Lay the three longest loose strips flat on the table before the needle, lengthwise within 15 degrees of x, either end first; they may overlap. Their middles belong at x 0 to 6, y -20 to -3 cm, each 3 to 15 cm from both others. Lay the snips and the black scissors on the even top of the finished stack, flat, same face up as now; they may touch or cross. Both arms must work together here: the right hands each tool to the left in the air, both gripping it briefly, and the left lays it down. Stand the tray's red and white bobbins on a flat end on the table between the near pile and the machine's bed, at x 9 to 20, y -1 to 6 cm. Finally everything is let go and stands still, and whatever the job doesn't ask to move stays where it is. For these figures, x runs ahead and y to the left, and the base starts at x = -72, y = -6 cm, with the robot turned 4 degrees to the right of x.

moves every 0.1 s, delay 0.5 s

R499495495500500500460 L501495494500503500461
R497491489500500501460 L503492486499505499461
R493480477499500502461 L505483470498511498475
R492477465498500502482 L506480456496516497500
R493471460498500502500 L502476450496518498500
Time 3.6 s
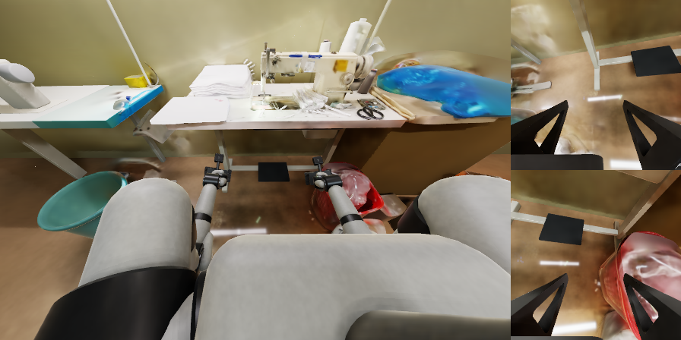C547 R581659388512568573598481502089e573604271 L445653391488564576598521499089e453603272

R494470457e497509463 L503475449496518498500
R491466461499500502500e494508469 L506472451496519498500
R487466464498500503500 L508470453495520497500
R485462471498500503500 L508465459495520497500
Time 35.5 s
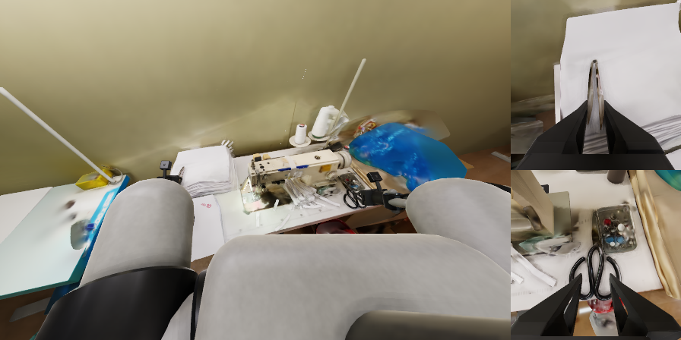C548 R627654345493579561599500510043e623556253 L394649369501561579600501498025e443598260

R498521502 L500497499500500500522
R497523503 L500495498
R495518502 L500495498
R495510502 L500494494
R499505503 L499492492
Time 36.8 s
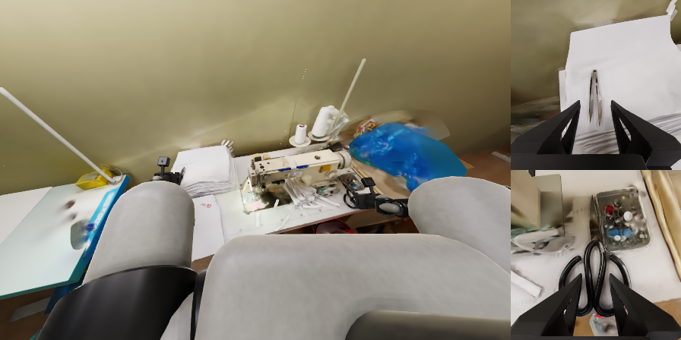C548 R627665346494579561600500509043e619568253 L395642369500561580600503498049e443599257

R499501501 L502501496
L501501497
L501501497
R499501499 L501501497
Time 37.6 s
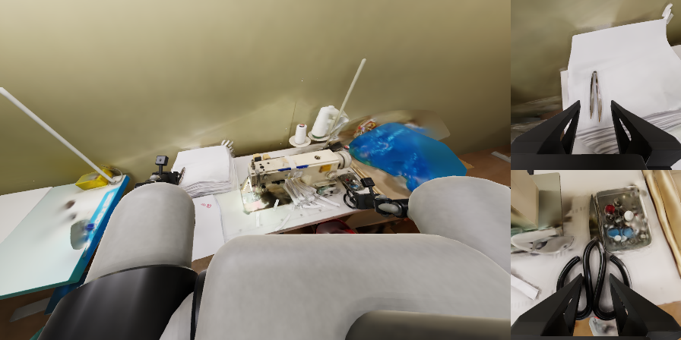C548 R627666346494579561600500509043e619569254 L395639367500561579600502498049e443599255

hold
hold
R500501500
R500502499
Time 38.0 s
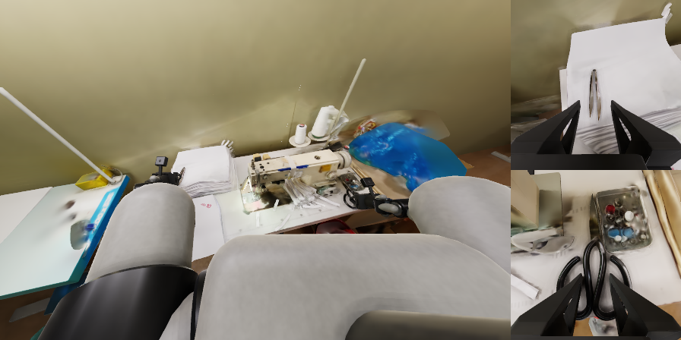C548 R627666346494579561600500510043e619569254 L395640367501561579600501498049e443599255

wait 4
R500500499500500500460
R500499499500500500460
R499499500500500500467
R500499500500500500467
R500499500500500500467
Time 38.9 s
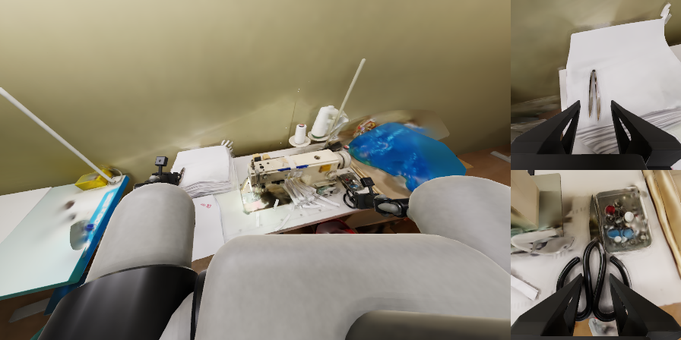C548 R627666347494579562600500510043e619569254 L395640367501561579600501498049e443599255

hold
R500494499
R500489499
R502482497500498500490
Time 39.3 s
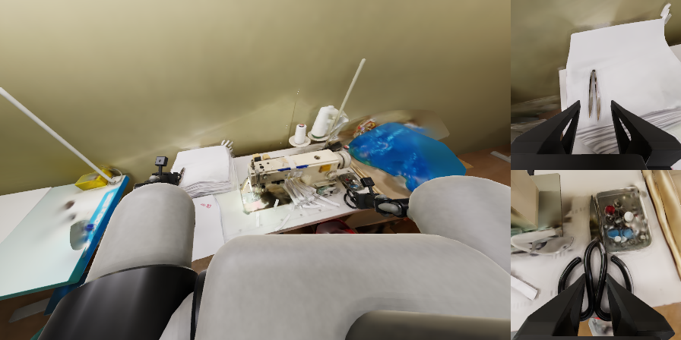C548 R627666347494579562600500510033e619569254 L395640366501561579600501498049e443599255

R504475497500496499490
R508478498501489499490
R510486498501484500490
R511493496501482499490
R514492497502481499490
R514493498502481499490
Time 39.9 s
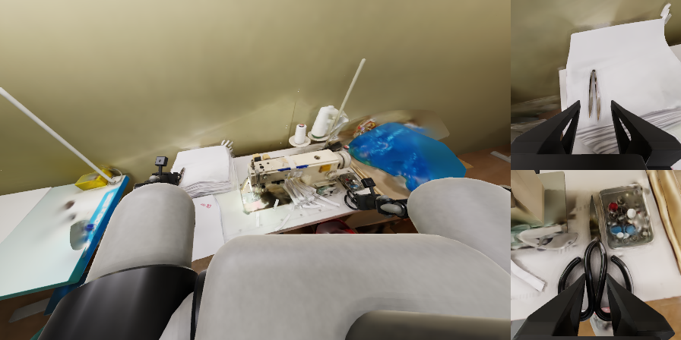C548 R626663344492580560599501512033e620566253 L395640366501561579600501498049e443599255

R513494497501481499490
R511494498501481499490
R508494499502480500490
R509492501503480500490
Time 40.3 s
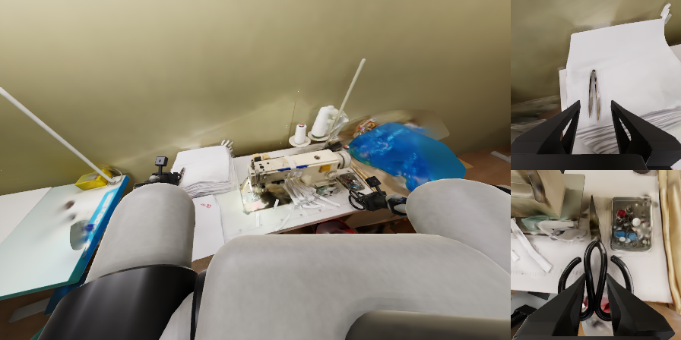C548 R629660341475579556592502538033e622561252 L395640366501561579600501498049e443599255

R510492500502481500490
R506492500502481501490
R503492501502481501490
R488487502503481501490
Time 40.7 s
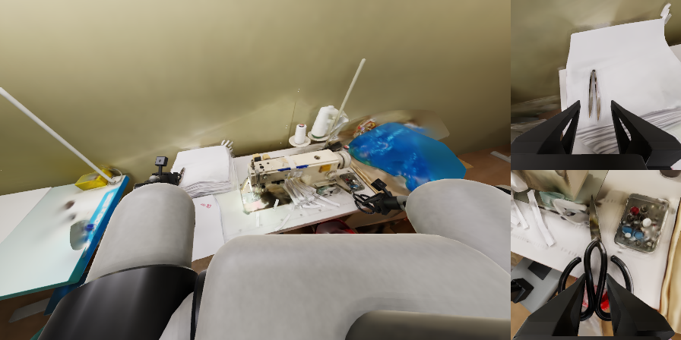C548 R633660338463580547580502560033e622563253 L395640366501561579600501498049e443599255

R473482503503481501490
R466479500502481500490
R470479497501484500490
R476482498501487499490
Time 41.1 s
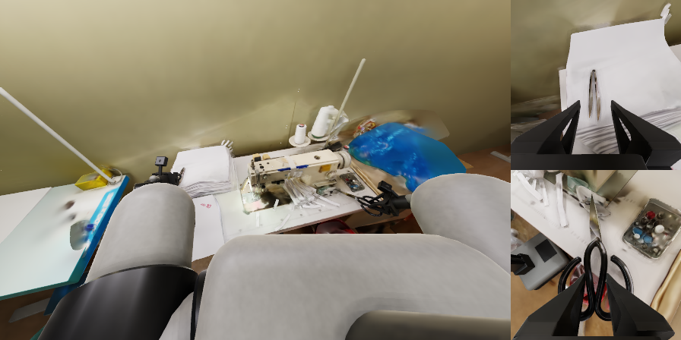C548 R637659334451580535560502580033e619568256 L395640366501561579600501498049e443599255

R475483498502487499490
R470482497502486500490
R472482498502487500490
R472484499502491500490 L503499498500502500500
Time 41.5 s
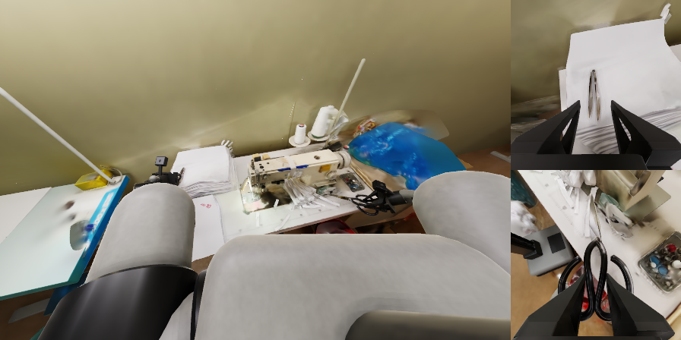C548 R626654333442579521537502593033e619567257 L395640366501561579600501498049e443599255

R469486498502492500490 L506498496500504500500
R468487498501493501490 L506498494500504500500
R469490497501496500490 L510498490499506500500
R468490498 L516497486499509501500
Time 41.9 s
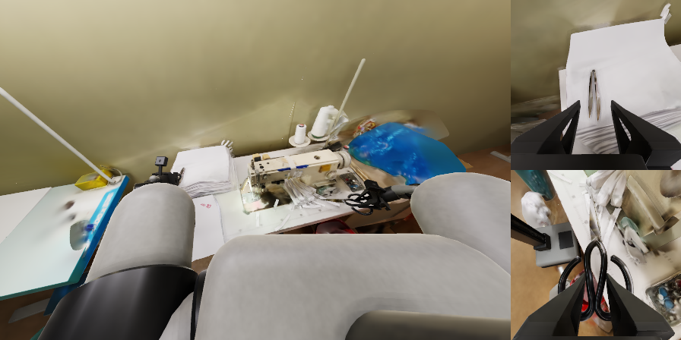C548 R614649330439579509518502598033e622560255 L395640366501561579600501498049e443599255

R466490498501498500490 L518497484499511501500
R478492500 L511500488499507500500
R477492500 L511499487500508501500
R472492499 L517496486500511501500
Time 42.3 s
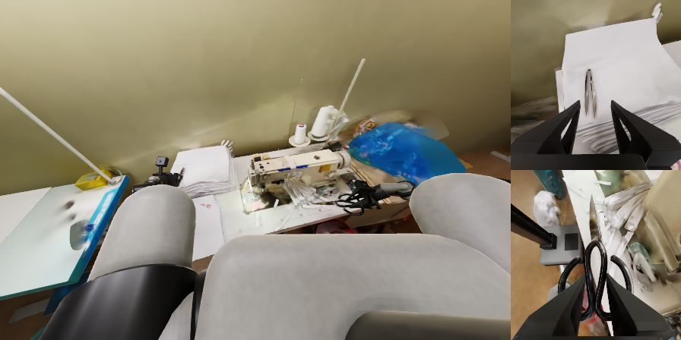C548 R601646327438578503506501600033e623555255 L398639365505561579600501492049e442599252

R464491497501498500490 L520495484500512501500
R477492500 L513497488500508501500
R478493500 L513497488500508501500
R472493498502500498490 L517496486500511501500
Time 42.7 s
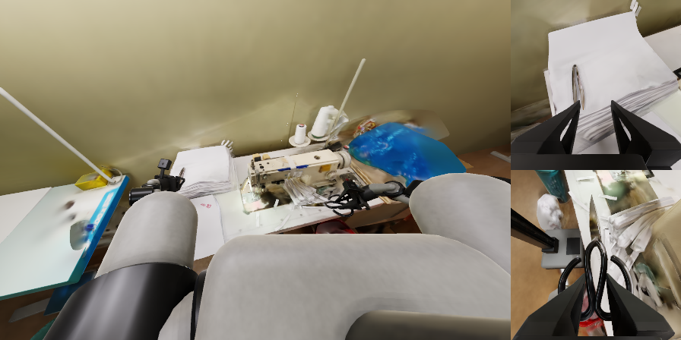C548 R588644325438578501504502600033e624551254 L404638359516562576598501479049e440600245

R462491496502498500490 L520495484500513501500
R474493499 L513498488500509501500
R476494501 L513498488500508501500
R470494499501499499490 L518496486500511501500
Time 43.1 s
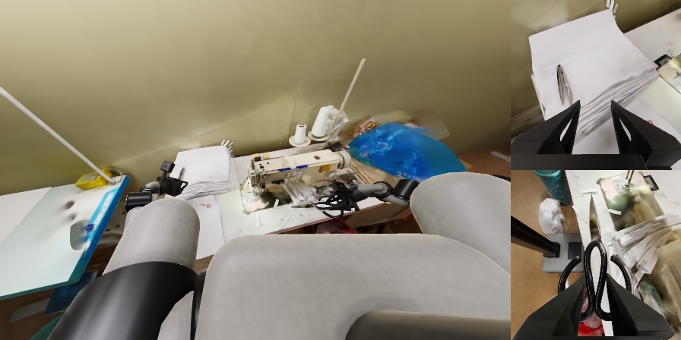C548 R577643323437578500503502600033e624549254 L410637354525563573594501467049e439600239

R460491497 L521495484500513501500
R472492499 L514497488500509500500
R474493500502499501490 L513497488500508500500
R470494499 L517496486500511501500
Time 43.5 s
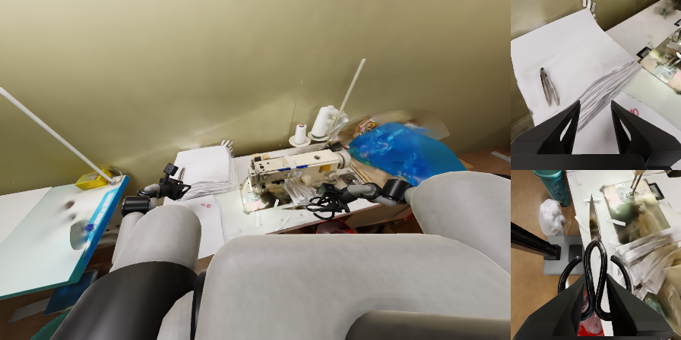C548 R566642321438579500502502600033e624549254 L417636348534564569589502454049e438599233

R460491497502498501490 L521495484500513501500
R471491499 L514497488500508501500
R474492501 L514497488500508501500
R470494498 L518496485501511501500
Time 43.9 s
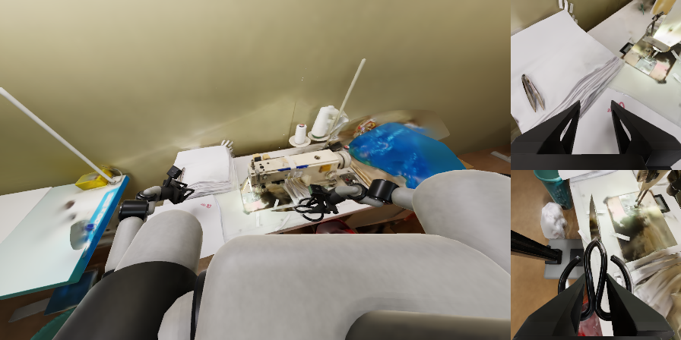C548 R554641319438579498500502600033e623553255 L423635343544565563581501442049e437597228

R459491496501498502490 L520495483501513501500
R470490499502498502490e493507510 L514498488500509500500
R473491501e492504512 L514497489500509500500
R471492502502499499490 L517495486500511501500
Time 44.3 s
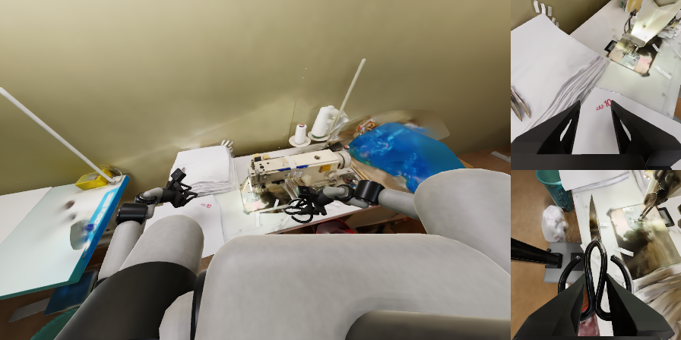C548 R542640317438579498499502600033e621559255 L430634337551565556573502431049e436596224

R463492501 L520495483500513501500
R472493499 L514498488500509500500
R471491498 L514497488500508500500
R468491499502499500490e486507517 L517495485500511501500
